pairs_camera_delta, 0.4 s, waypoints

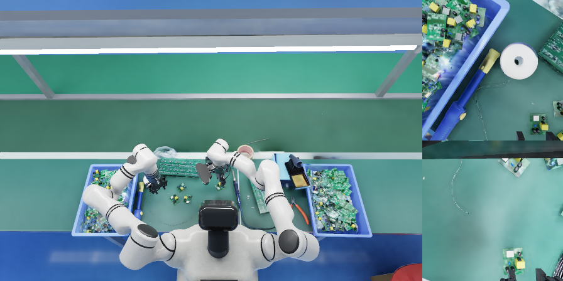R 46 200 1306, 5 51 86, -42 -77 48, 33. L -237 225 1203, 1 53 85, 82 -49 29, 33. Camera 1279, -1 -53 -85

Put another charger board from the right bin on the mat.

R: position x=+135 y=+0 z=-82 rotation rx=+0.2 ry=+0.3 rz=+3.4 grip=+1 | L: position x=+0 y=+0 z=+0 grip=+1
